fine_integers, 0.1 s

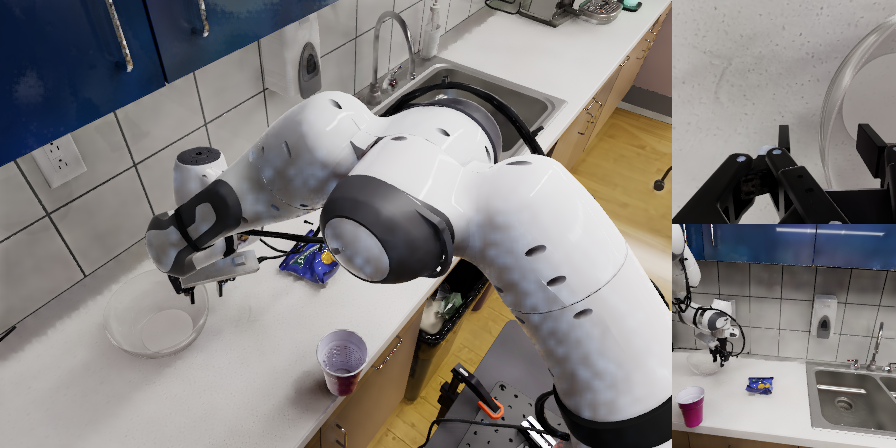R 701 47 73, 7 15 -99, 42 89 16, 52. Camera 130 334 881, 44 -54 -72, -78 -63 0
70114,4742,7283,6768,30238,2480,5231

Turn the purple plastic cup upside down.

69567,4207,11346,6656,30313,2387,5571
